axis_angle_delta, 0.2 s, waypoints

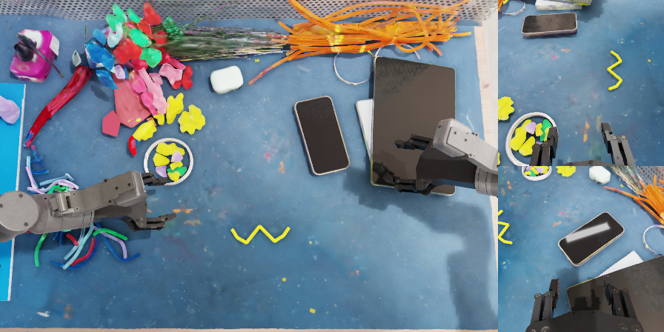R 383 -197 119, 23 75 -62, 95 -30 0, 56. L 299 190 95, 24 -74 -63, -95 -31 1, 55. Camera 168 38 1018, 21 1 -98, 6 -100 0

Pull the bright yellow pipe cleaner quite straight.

right position: -1.2 2.0 -0.5; rotation: -0.12 -0.02 0.99 9.0; gripper: 4.3
left position: -0.4 -2.4 -1.5; rotation: 0.12 0.03 -0.99 8.5; gripper: 4.3
